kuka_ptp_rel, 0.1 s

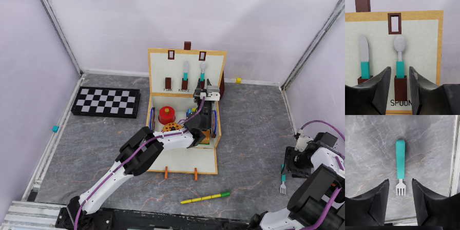R joints -36 92 54 -38 -6 -23, 237 -471 52, 27 -6 -96, -22 -98 0, 40. L joints -50 149 112 77 -45 32, 510 -97 257, 89 4 45, 5 -100 -2, 30. Camera -83 -12 884, 55 3 -83, 8 -100 2

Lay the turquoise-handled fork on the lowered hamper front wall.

R: PTP_REL {A1 -0.03, A2 0.01, A3 0.03, A4 -0.09, A5 -0.01, A6 -0.01}
R: GRIP(40.9)
